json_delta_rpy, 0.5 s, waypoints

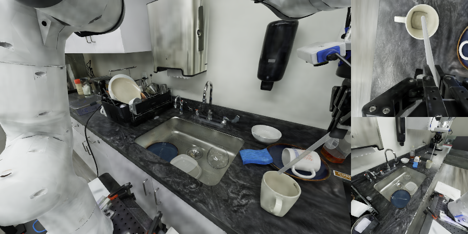R 447 -454 306, 0 -2 -100, 98 22 0, 10. Camera 23 -374 489, 65 61 -45, 66 -75 -5

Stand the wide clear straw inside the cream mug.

{"arm": {"position": {"x": 4.6, "y": -3.4, "z": -70.8}, "rotation": {"roll": -0.2, "pitch": 0.0, "yaw": 0.0}, "grip": 0.00}}
